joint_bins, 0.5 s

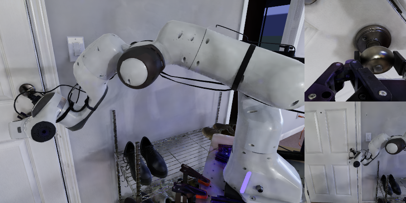R joints 14 69 -6 -59 -114 143 7, 911 78 103, 88 -39 -25, -44 -51 -74, 54. Camera 86 527 471, 39 -86 -34, -91 -41 0

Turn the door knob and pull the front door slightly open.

149 119 130 96 113 84 220 41
